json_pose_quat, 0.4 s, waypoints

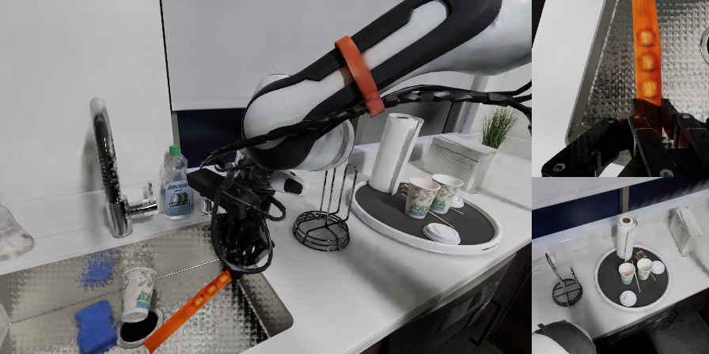R 482 461 101, -12 27 -96, 92 39 -1, 18. Camera 125 554 450, 85 -35 -40, -37 -93 5
{"arm": {"position": [0.482, 0.461, 0.101], "rotation": [0.127, -0.547, -0.824, -0.080], "gripper": 0.018}}

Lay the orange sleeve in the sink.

{"arm": {"position": [0.480, 0.506, 0.052], "rotation": [0.135, -0.557, -0.814, -0.095], "gripper": 0.001}}
